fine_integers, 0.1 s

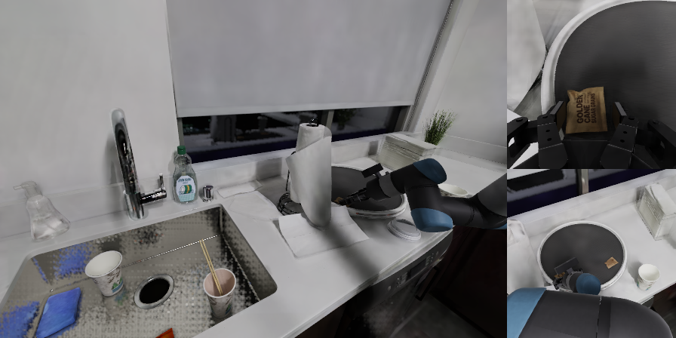R 626 -51 40, 67 18 -72, 26 -97 0, 55. Camera 149 558 465, 84 -36 -42, -37 -93 4
62604,-5136,3959,-27982,-3713,-11326,5512

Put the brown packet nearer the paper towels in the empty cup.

62679,-5111,3947,-28461,-3792,-10337,5495
